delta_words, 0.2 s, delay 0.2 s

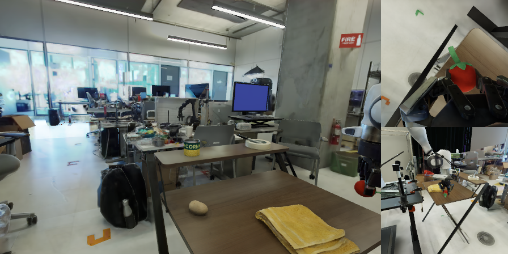R 596 291 574, 3 100 3, -46 4 -88, 44. Camera 367, 1 18 98, 100 -4 0

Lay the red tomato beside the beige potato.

R left 1 up 11 near 18 tipnear 2 tipleft 1 close 40
